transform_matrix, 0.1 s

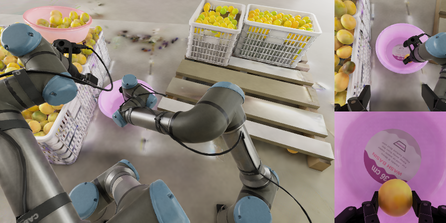R 548 256 63, 20 12 -97, 50 -86 0, 57. L 372 366 434, 49 1 -87, 1 -100 0, 88. Camera -117 5 911, 63 3 -78, 8 -100 2
right matrix: 0.840 0.504 0.200 0.548 0.491 -0.863 0.117 0.256 0.232 -0.001 -0.973 0.063; gripper: 0.057
left matrix: 0.874 0.015 0.486 0.372 0.011 -1.000 0.011 0.366 0.486 -0.004 -0.874 0.434; gripper: 0.088

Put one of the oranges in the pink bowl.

right matrix: 0.839 0.505 0.201 0.550 0.491 -0.863 0.120 0.261 0.235 -0.002 -0.972 0.045; gripper: 0.024
